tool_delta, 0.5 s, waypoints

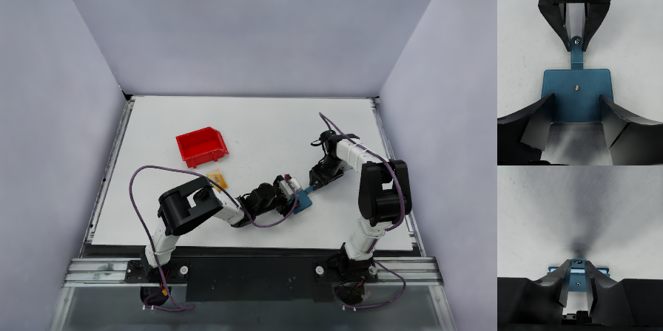R 247 918 464, 0 100 1, 49 0 -87, 20. L 161 913 415, 83 31 46, 48 0 -88, 59. Camera 946, 0 86 51, 100 0 0

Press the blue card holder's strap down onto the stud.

R472501487498498502498 L486501498500493500501
